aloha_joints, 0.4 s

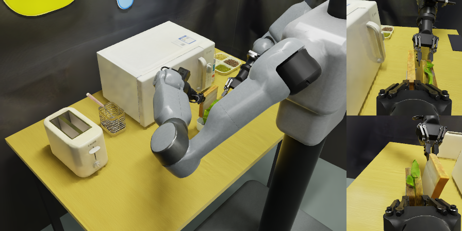R joints 21 38 -106 90 49 33 -27, 371 -53 99, -4 87 -49, 98 12 14, 29. L joints 27 -39 24 -101 -25 24 48, 407 38 150, 8 -77 -64, -99 -12 2, 12. Camera -313 924 1018, 54 -54 -64, -70 -71 0
[0.478, -0.673, 0.412, -1.765, -0.434, 0.414, 0.843, 0.13, 0.371, 0.657, -1.857, 1.575, 0.860, 0.569, -0.467, 0.32]

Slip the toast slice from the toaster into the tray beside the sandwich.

[0.479, -0.689, 0.419, -1.756, -0.425, 0.418, 0.835, 0.00, 0.371, 0.657, -1.857, 1.575, 0.860, 0.569, -0.467, 0.00]
